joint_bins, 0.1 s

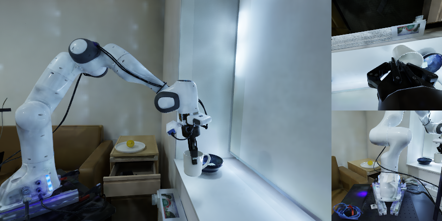R joints -18 31 -39 -106 29 136 -17, 404 -537 415, 10 -9 -99, 83 56 3, 6. Camera -207 -845 719, 79 60 -13, 61 -80 0

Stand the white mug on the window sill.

117 139 129 145 130 122 129 0
